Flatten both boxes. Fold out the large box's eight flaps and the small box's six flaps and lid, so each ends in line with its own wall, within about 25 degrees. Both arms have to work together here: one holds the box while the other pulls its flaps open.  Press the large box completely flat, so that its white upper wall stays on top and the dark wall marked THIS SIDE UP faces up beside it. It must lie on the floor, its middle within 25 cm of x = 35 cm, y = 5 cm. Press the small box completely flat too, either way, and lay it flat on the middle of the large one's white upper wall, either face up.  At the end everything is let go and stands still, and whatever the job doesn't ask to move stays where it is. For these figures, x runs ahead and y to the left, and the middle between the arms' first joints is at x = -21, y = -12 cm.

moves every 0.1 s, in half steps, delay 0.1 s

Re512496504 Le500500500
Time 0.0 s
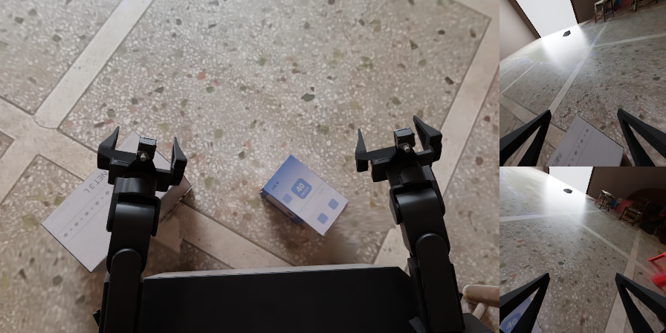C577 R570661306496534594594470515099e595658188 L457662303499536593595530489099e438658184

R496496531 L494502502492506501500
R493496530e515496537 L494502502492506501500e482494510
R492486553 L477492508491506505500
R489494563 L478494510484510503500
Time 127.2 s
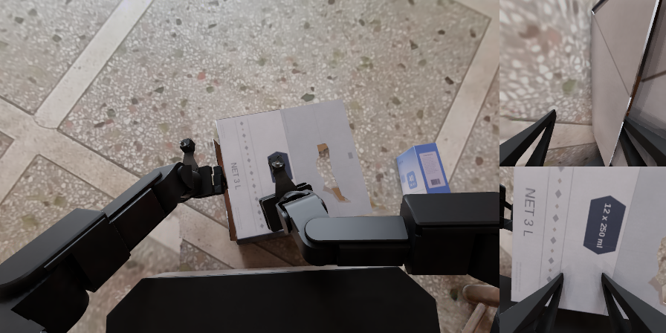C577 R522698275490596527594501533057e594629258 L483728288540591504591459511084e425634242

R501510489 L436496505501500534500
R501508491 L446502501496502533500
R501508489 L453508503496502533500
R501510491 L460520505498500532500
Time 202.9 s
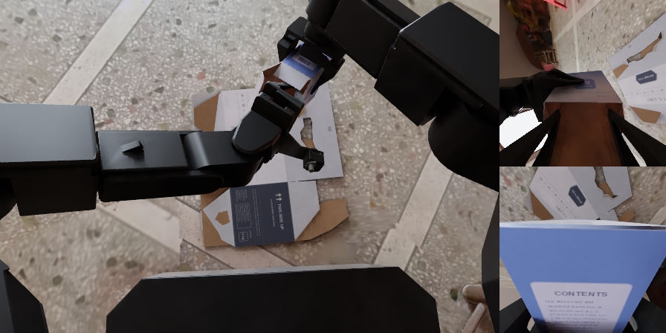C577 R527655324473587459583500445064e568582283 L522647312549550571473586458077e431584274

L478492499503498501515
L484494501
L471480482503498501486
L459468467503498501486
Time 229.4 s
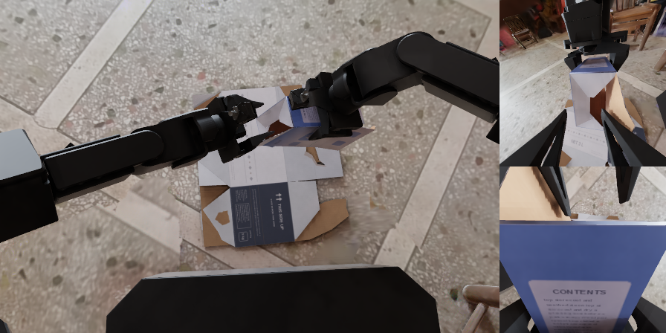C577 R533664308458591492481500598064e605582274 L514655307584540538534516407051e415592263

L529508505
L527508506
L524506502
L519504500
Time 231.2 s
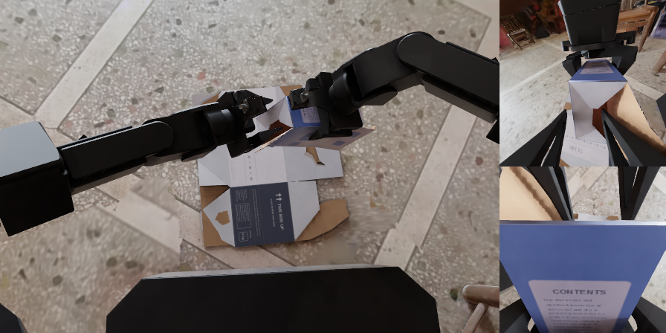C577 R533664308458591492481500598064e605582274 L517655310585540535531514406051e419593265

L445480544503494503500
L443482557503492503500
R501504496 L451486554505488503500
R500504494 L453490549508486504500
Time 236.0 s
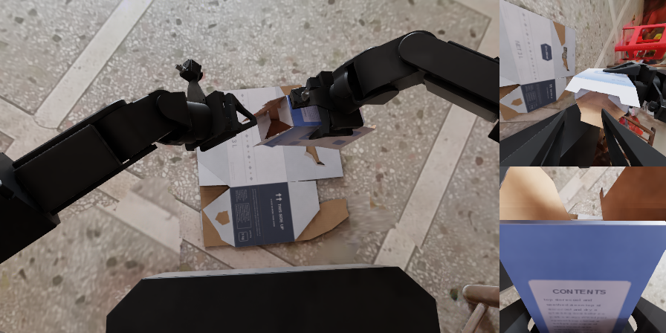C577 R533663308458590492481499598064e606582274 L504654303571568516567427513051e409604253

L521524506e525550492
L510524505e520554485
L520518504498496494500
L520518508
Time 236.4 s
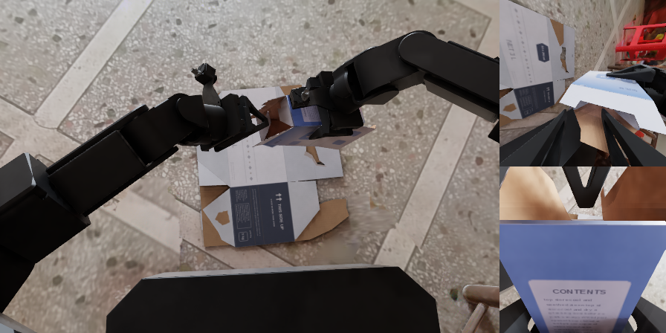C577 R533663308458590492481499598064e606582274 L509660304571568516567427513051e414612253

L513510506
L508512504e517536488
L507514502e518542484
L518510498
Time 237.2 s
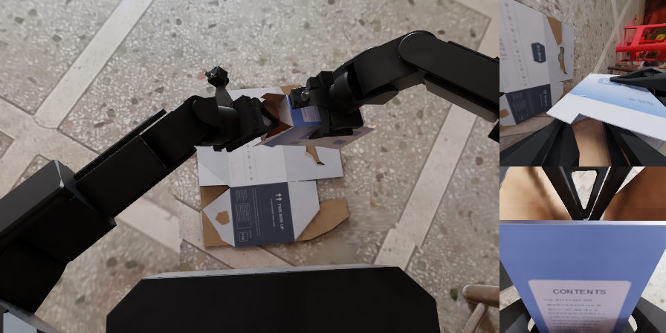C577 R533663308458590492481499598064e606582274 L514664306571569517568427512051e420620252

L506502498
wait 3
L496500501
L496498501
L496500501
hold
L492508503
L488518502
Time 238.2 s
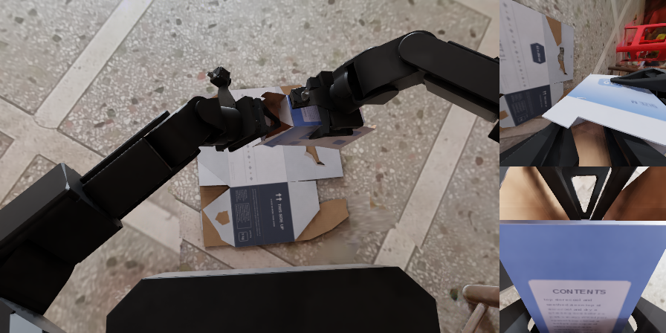C577 R533663308458590492481499598064e606582274 L515664306572567517566426513051e421622251

L479522501
L472524497
L460518494
L452512495
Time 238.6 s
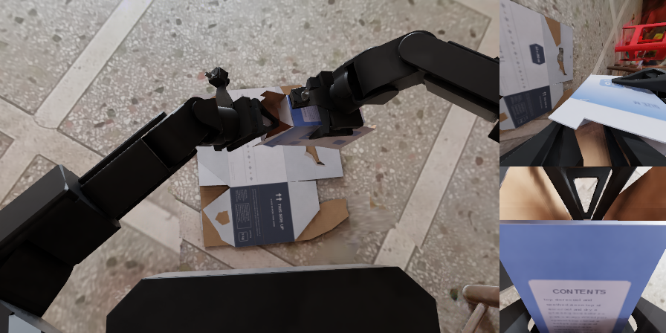C577 R533663308458590492481499598064e606582274 L514666306573566517565425512051e420623250

L449518494
L445528493e471508470
R501498504 L442542492496496506500e474512467
R499496504 L445546493497494505500
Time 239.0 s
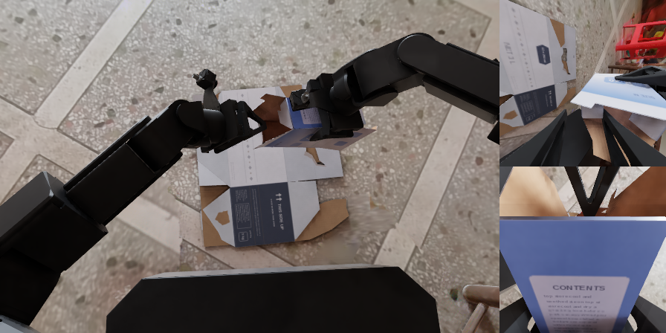C577 R533664307459591492481500598064e605582274 L507668305573566516565425511051e416622247

R499496503 L460530501499496504500
L477514501
L465480497
L442452490502498499500
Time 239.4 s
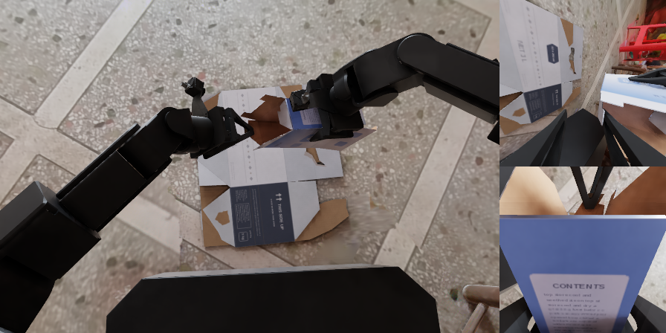C577 R533664307459591492480500598064e605582274 L502672304572568516566426513051e413623244

L452436495505500484500
L485436501509502470500
L516450499507502464500
L521460493502502463500e511546465
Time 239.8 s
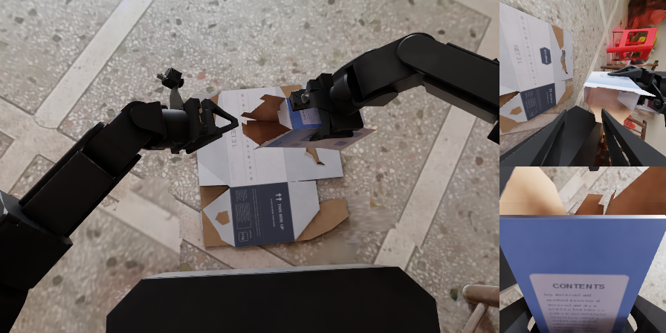C577 R533664307459591492481500598064e605582274 L497659304581555518555417510051e407621239

L519458500505500465500e520552466
L528454503506500462500
L530458502504502463500
L528460508504502463500
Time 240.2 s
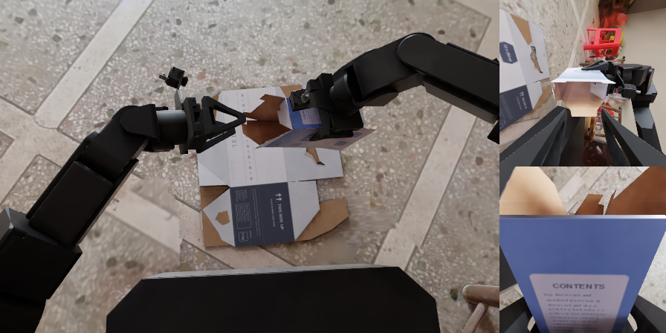C577 R533664307459591492481500598064e605582274 L501649303593531517531405505051e410629233

L549486509501500478500e559556493
L565508510500498494500e570556502
L571502506499500490500
L537502504
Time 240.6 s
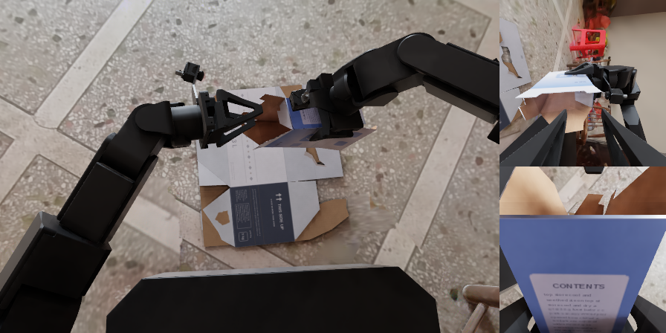C577 R533664307459591492481500598064e605582274 L511646305597518518518402503051e419637233

L523512507
L527510506e533518504
L537506504e540520506
L535494503
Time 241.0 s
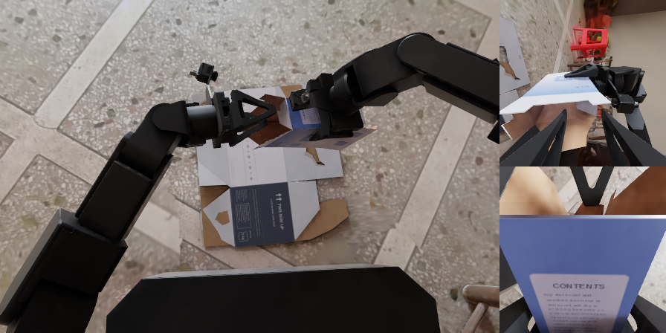C577 R533664307459591492481500598064e605582274 L517647306597518518518402503051e424640234

L520504502
L514508504
L520506502
L523504501
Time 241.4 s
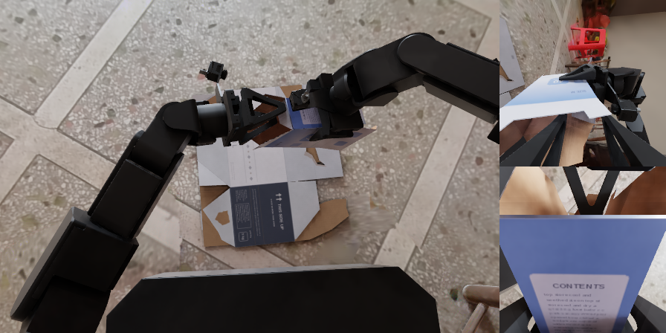C577 R533664307459591492481500598064e605582274 L519648307597518518517402503051e427641235

L523502501
L520502502
L515500501
L509500501e513506502
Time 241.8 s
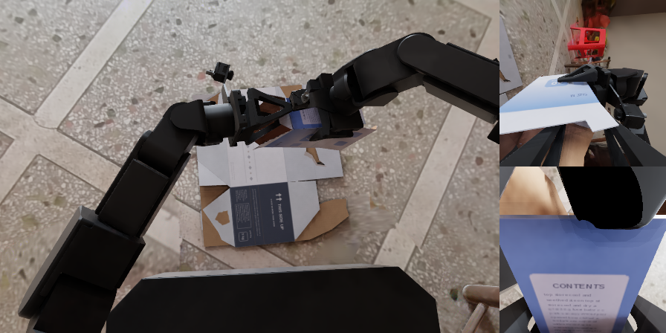C577 R533664307459591492481500598064e605582274 L522649307597517518517402504051e429642235

L508500499
L509496501
hold
hold
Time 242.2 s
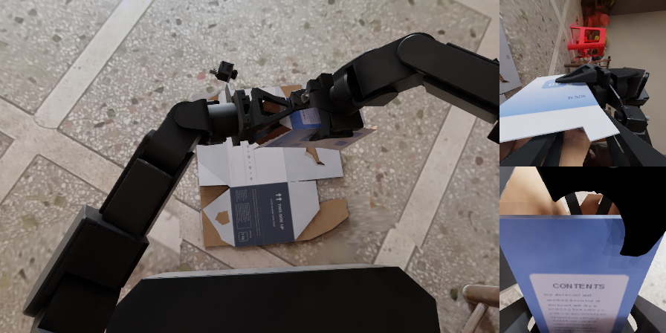C577 R533664307459591492481500598064e605582274 L523648307597517517517402503051e430642236

hold
hold
hold
hold
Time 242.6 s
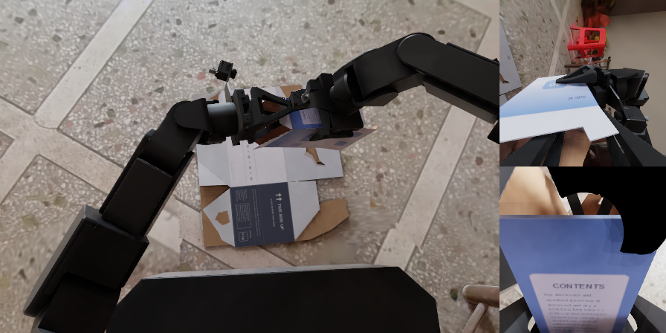C577 R533664307459591492481500598064e605582274 L523648307597518518517402503051e430642236

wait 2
L501492497500500500494
L501484496500500500494
L492476494502502499491
L483472493502502499494
L475466494502500499485
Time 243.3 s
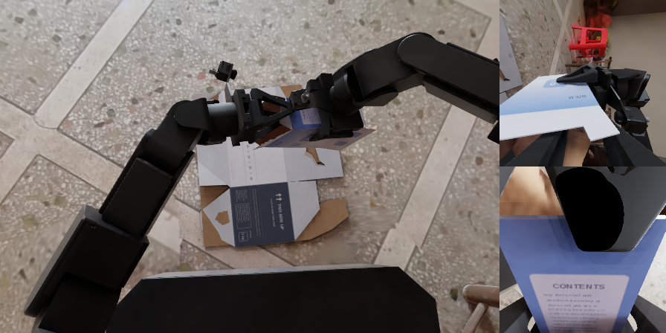C577 R533663307458590491480500598064e605582274 L523648307597519517519402506041e430642235

L468456492506500498487
R503502503 L471450495505500496479
R510508505 L477444495505500496479
R519512506502502493490 L485450499507500496479
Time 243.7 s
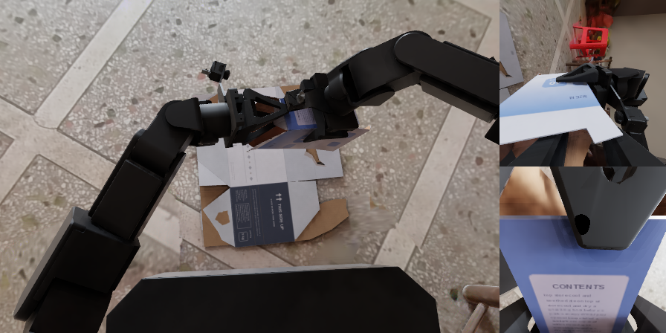C577 R529661306455589490477500597064e605582275 L519645305596521517520402508040e427641234

R522516509502504493490 L488454502509500495490e495498497
R525518511502506493490 L463454498509502495490e481496487
R529520511501506491490 L443452494509500495490
R537524511501506489490 L437454494509500497490
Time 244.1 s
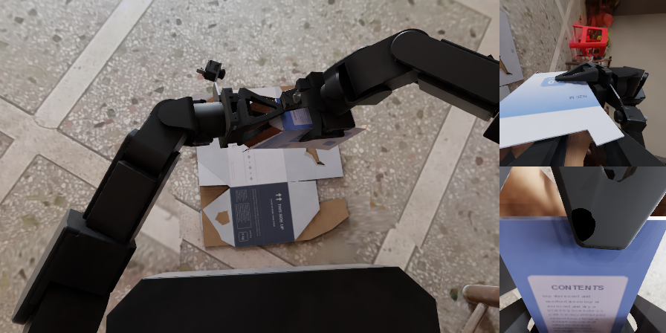C577 R526659305454588490476499597064e604582275 L517643304597520516519402508040e426642233

R546528516501510489490 L444456502509498497490
R555532520500512487490 L448456507509496497490
R560536516500510487490 L449456505509498497490e480496484
R561536518499510485490 L445454506512498498490e477496482
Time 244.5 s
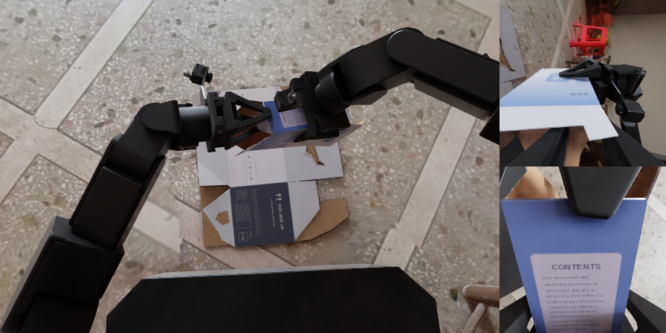C577 R524658305452587489474498597064e604582275 L511643302597520514519402509040e422641230

R563538519501512483490 L451456510512494498490
R538524506498508494490 L467472503508498499505
R504510492 L477490495503500501514
R500508494 L477494495501500502507
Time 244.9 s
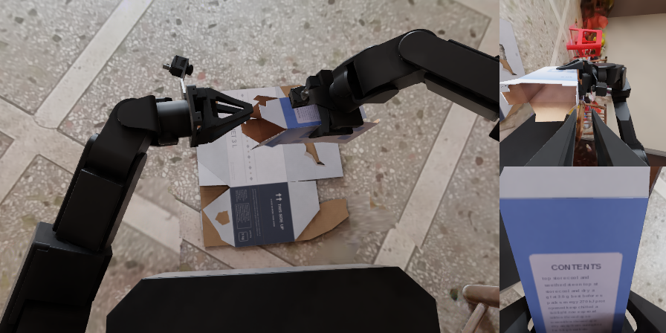C577 R532662308458591493480499598064e605582274 L505637303597517518517402504025e421641228

R499502496 L473494496
L473496496e494502487
L480498496e496504489
L491498499
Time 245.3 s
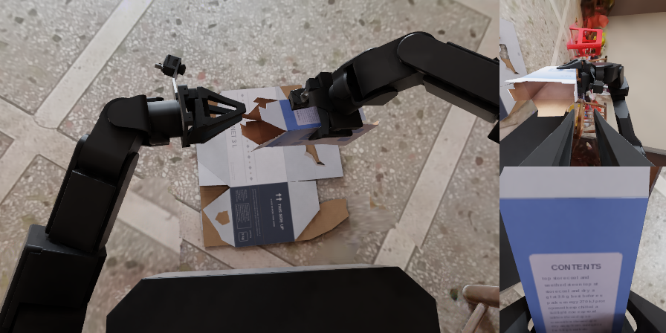C577 R532663308458591492480499598064e605582274 L501637303597518518518402504028e419641227

L499496496
L501496496
L501496496
L501498496
hold
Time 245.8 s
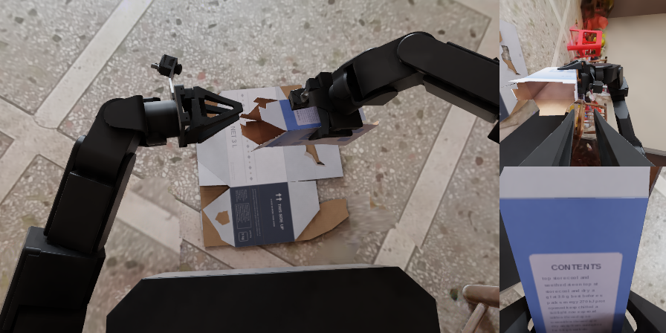C577 R532663308458591492480499598064e605582274 L501636303597518518518402504028e419641226

hold
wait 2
R497512505499512498490 L469492496
R494522508497526497490 L441484493
R493522498493522498490 L434488497
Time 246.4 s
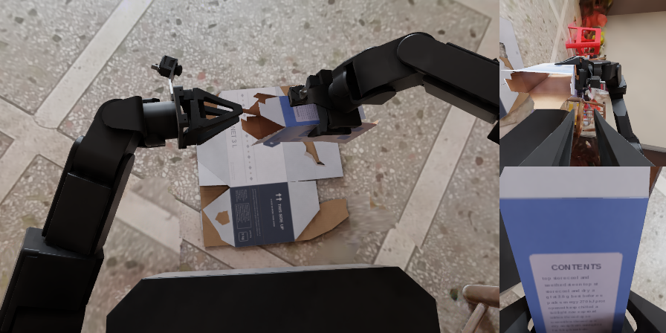C577 R532664310459591496487498599064e605583274 L499635302597517516516401504028e418641226

R492526496495524497490 L443496500504496511500
R486526503495532497490 L460504494506500519500e475486489
R484532495493532498490 L460518494508500529500e470478493
R486534496493534498490 L463522498509498533500
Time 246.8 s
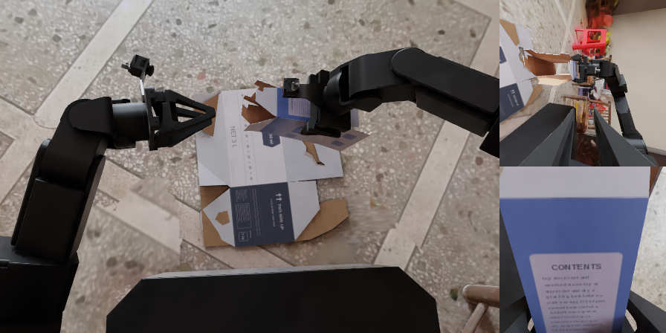C577 R532669312462592503510501599064e605587273 L489635301595526518526403502028e411637223

R482530497493532498490 L468534498511498539500
R477526499494532500490 L480534498510500537500
R473526501494532500490 L489530497510500535500
R472528497494532500490 L487530498510500537500
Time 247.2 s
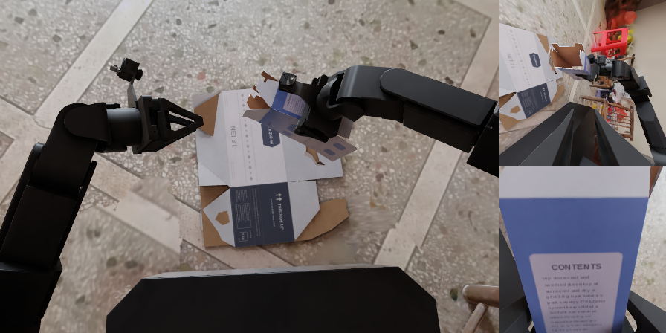C577 R532676315468594511537502593064e604593273 L484643300585548521549413497028e406632223

R474528498496534499490 L486528496510502537500
R472526499494532500490 L485528499510502537500
R472528499494532500490 L485528499512500536500
R473528503496534499490e472544497 L487530498510500537500
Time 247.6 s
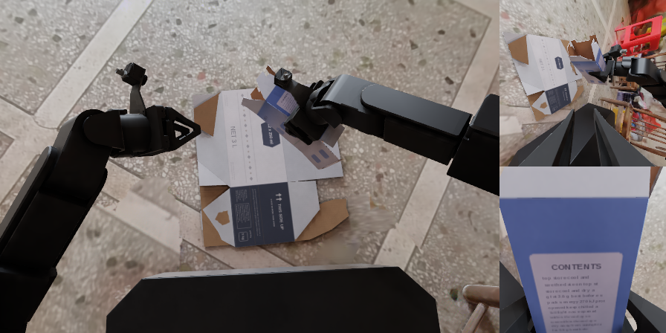C577 R530682316474595517561503580064e601599272 L481650300570567525570429493028e403628225

R475530502494534500490e471544495 L488530496510502535500
R479532505494536500490 L489528499510502535500
R484532510495536497490 L485528499510500537500
R482530510495536497490 L487528498510502535500
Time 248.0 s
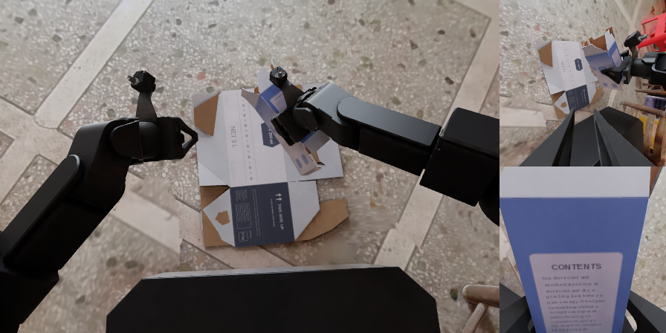C577 R527688318481596521579503561064e595607272 L478658299550581530586450490028e403625228

R482532508493536498490 L486530496510502535500
R481532506493536498490 L483532499510500537500
R482540510495538497490 L487530498508502535500
R482546510495538497490 L491530497508502535500
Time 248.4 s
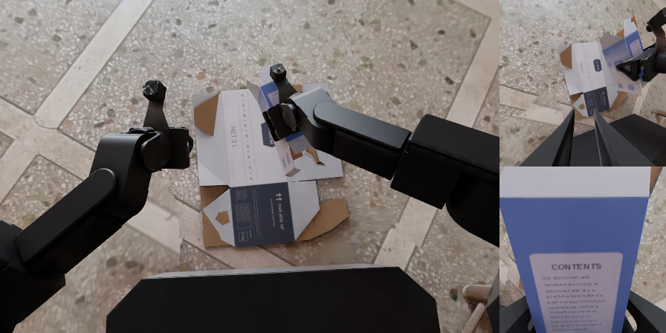C577 R525694321489597522592501538064e586613271 L474665299528589537596475488028e404622233

R484554508493538498490 L494530500510502535505
R487554506493540498490 L501532497507502534505
R496558506495528497490 L511520501504502518500
R499558503497516499490 L516506503
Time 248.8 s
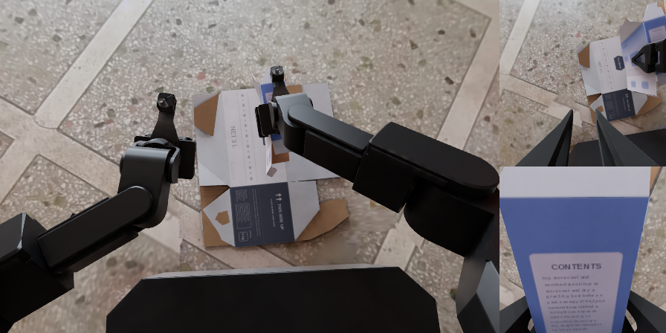C577 R523704323497597522599500514064e575619270 L471671297506591542599499487032e406621238

R506540498497510499490 L504500505
R507536496496506499490 L503498508
R498532501 L503498508
R495534497 L503498508
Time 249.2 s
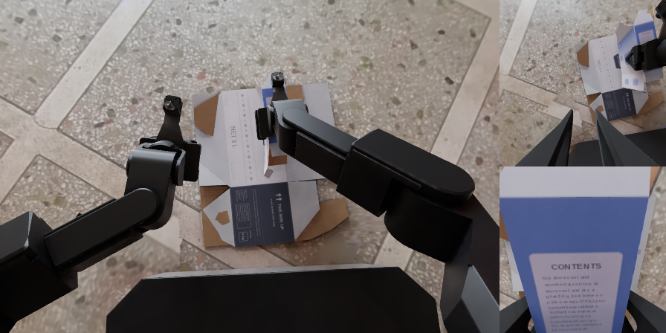C577 R524711324499598522600499510064e569622269 L472671297505591541599500487033e407621239

R493530492 L504498507
R498526494 L506498504
R499520498 L503498503
R499518496
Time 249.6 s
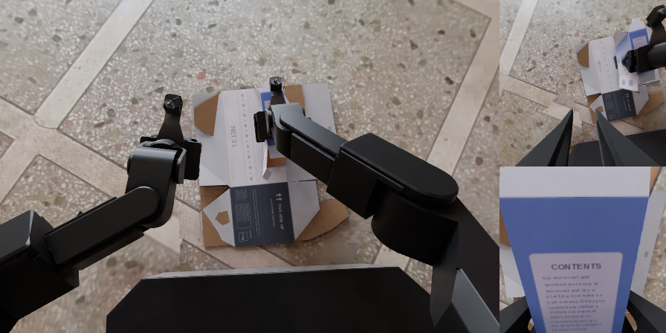C577 R523716324499598522600499510064e564623268 L472671298505591542599500487033e408621240

R494518496
R494520494
R494516494
R496510493
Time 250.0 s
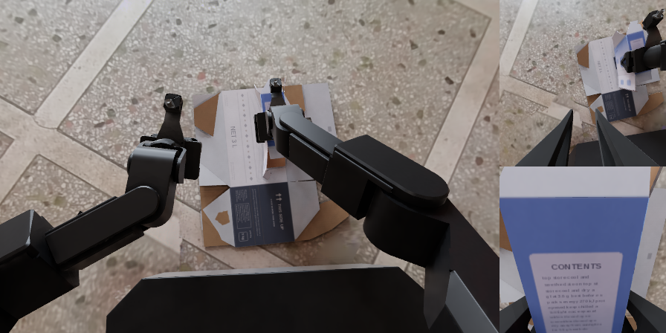C577 R523719324499598522600499509064e561624267 L472671298505591542599500487033e408621240

R496506495
R494504496
R492502496
R490502495
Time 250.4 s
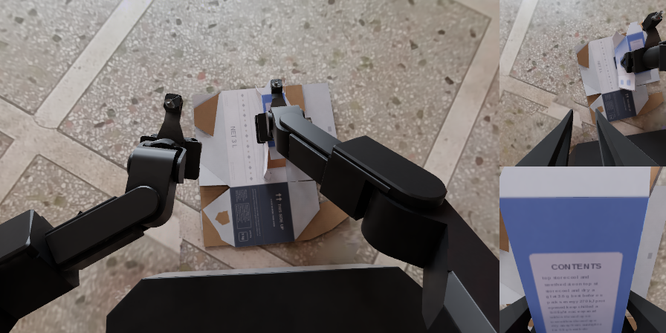C577 R524720324500598521600498509064e561624267 L472671298505591542599500487033e408621240

R490502495
R492502496
R497502497
hold
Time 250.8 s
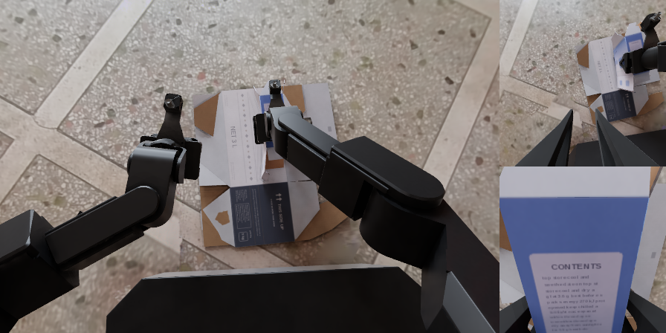C577 R523720323499598521600499509064e560624267 L472671298505591542599500487033e408621240

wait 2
R501504502
R501508504
R503510503
R503512503
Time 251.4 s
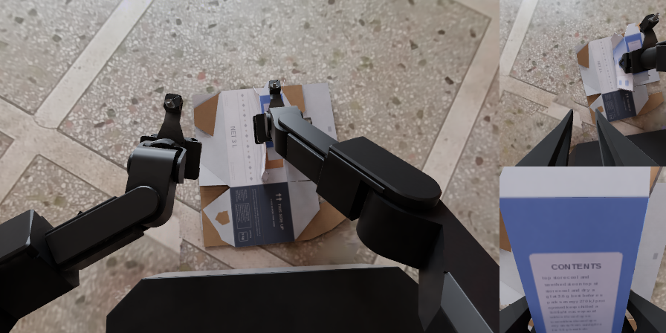C577 R523721324499598521600500509064e558624267 L472671298505591542599500487033e408621240

R504510501500500500514
R503506497499502498506
R505504496
hold
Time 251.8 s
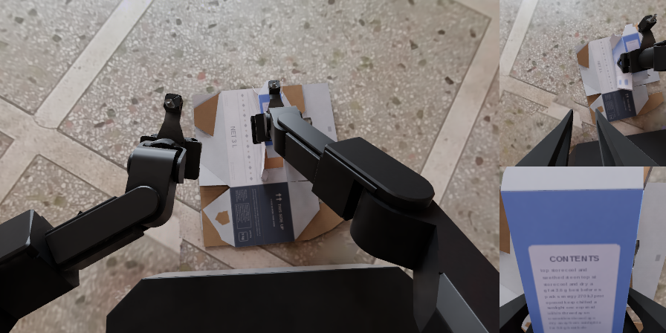C577 R522722324498598521600500509071e556624266 L472671298505591542599500487033e408621240

hold
hold
R504502499500500500518
R504502499500500500518
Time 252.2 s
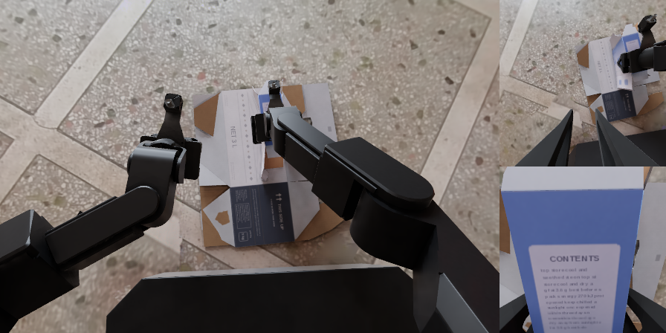C577 R522722324498598521600500509077e556624266 L472671298505591542599500487033e408621240

R504502499500500500511
hold
hold
hold
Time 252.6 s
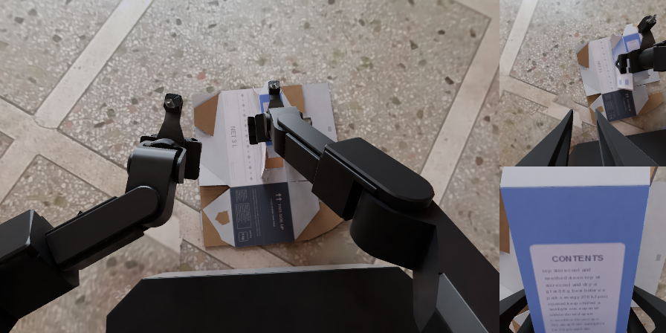C577 R522722324498598521600500509087e559624267 L472671298505591542599500487033e408621240

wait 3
R501470496
R501442491
R491426499502494506500
R488418502504492505500
R485404507506492504500
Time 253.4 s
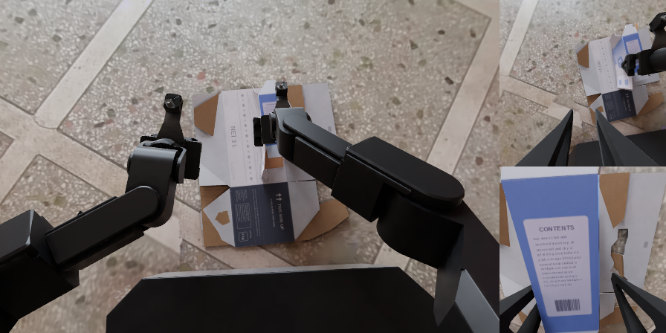C577 R525714319500598517600499504087e570624267 L472671298505591542599500487033e408621240

R489410512508492504500
R520432504511488503500 L523512511
R546450491511484501500 L546524525500496500500
R562460483508486499500 L563528530500494500500
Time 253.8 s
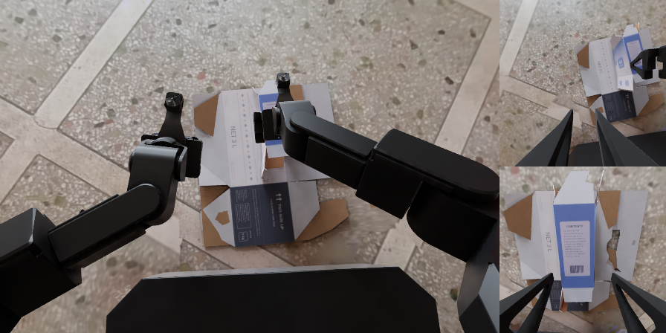C577 R526703318497598521600501509087e580620268 L474672300505591542599500488033e410622241

R564462485508488499500 L563530525
R551458481509484503500 L551532527500494500500
R550460479509484503500 L547532528501492502500
R558462478509486501496 L553532526498494501500
